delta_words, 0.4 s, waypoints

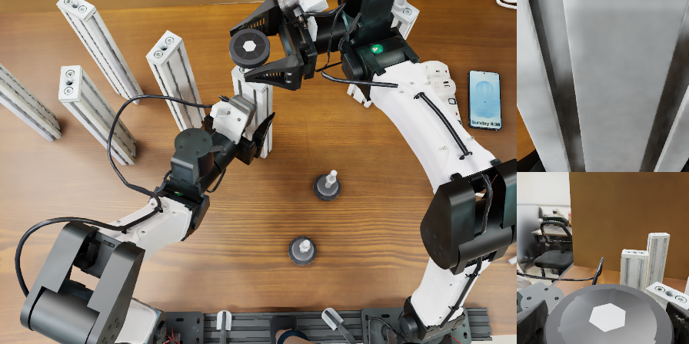R -29 538 354, -96 0 -28, -28 1 96, 73. L -15 733 362, 57 19 80, 82 0 -58, 60. Camera 911, -2 95 31, 100 2 0

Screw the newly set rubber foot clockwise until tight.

R down 1 away 1 tipaway 0 close 29 L right 0 close 17
